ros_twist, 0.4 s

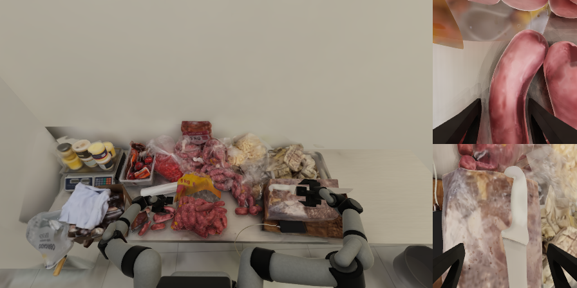R 432 -464 322, 46 41 -78, 88 -8 48, 80. L 484 296 24, 7 -33 -94, -100 -4 -6, 45. Camera -69 -68 1206, 69 3 -73, 2 -100 -2

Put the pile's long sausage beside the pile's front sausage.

right_twist: {linear: {x: 0.000, y: 0.000, z: 0.000}, angular: {x: 0.00, y: 0.00, z: 0.00}}
right_gripper: {position: 0.080}
left_twist: {linear: {x: -0.001, y: 0.002, z: 0.019}, angular: {x: 0.00, y: 0.00, z: 0.01}}
left_gripper: {position: 0.045}
